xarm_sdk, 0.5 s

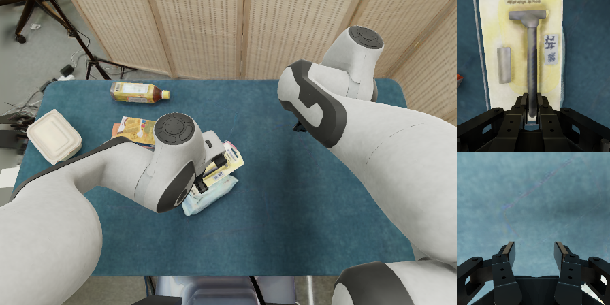R 641 -204 163, 1 14 -99, -99 12 0, 47. L 450 91 127, 1 1 -100, -81 -58 -2, 9. Camera 246 -19 852, 37 2 -93, 6 -100 0
right.set_servo_cartesian([640.6, -203.9, 163.3, 179.8, 8.0, -97.0])
right.set_gripper_position(470)
left.set_servo_cartesian([449.8, 91.3, 126.7, -179.1, 0.3, -54.3])
left.set_gripper_position(92)

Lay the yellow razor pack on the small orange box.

left.set_servo_cartesian([489.6, 156.2, 128.9, -179.6, 0.7, -64.5])
left.set_gripper_position(0)
